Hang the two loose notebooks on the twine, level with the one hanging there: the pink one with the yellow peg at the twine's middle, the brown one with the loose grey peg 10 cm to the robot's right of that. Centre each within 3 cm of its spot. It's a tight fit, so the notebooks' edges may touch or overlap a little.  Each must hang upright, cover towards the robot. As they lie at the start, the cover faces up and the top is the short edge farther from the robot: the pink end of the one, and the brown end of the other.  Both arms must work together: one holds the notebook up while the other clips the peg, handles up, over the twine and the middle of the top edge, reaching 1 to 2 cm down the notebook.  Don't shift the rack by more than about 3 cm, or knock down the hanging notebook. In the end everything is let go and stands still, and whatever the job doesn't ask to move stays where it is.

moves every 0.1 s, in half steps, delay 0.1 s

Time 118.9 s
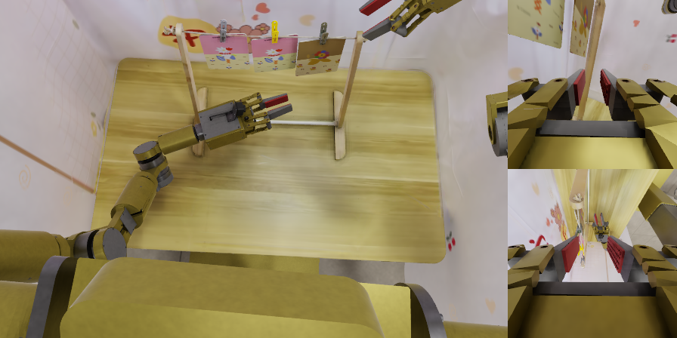C574 R550655355443582500502501400042e615630299 L519723348595488529525476406023e430691261

hold
hold
hold
L496510496e500500502
L491530487502500502500e500500504
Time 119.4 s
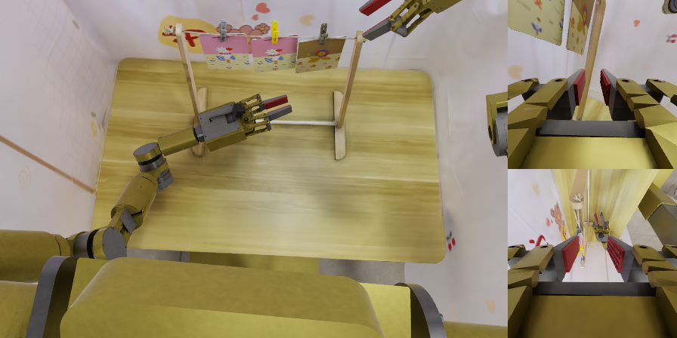C574 R550655355443582500502501400042e615630299 L519723348595488529525477406023e429691261

L491532487504500504500e500500504
L493514495e500500500
hold
hold
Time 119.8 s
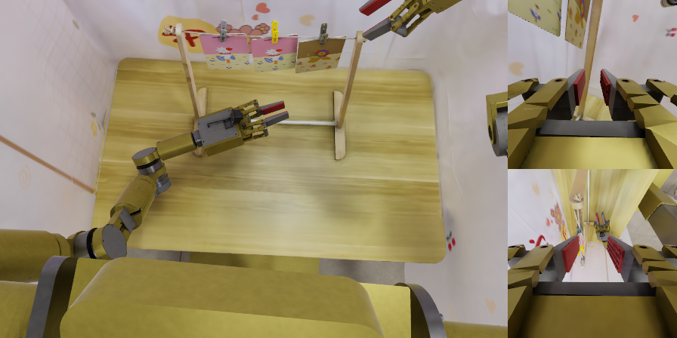C574 R550655355443582500502501400042e615630299 L518727346595489528525479406023e429691262

hold
hold
hold
hold
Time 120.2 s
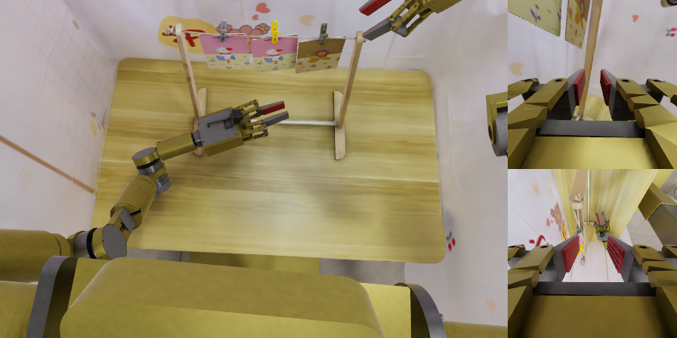C574 R550655355443582500502501400042e615630299 L518727346595489528525479406023e429691262

hold
hold
hold
hold
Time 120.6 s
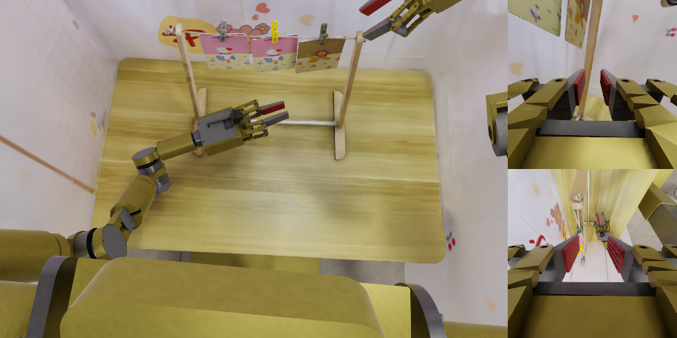C574 R550655355443582500502501400042e615630299 L518727346595489528525479406023e429691262

hold
hold
hold
hold
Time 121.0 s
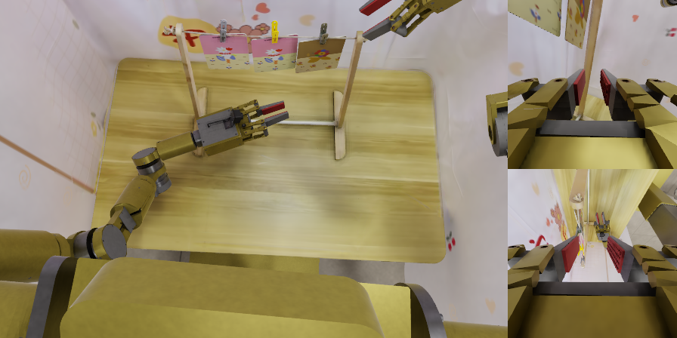C574 R550655355443582500502501400042e615630299 L518727346595489528525479406023e429691262

done
